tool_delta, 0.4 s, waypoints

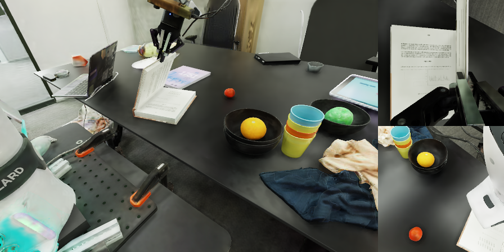R -109 200 708, -38 90 -19, -89 -31 32, 10. Camera 405, -1 59 81, 100 2 0

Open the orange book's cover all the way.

R503508496506500504490
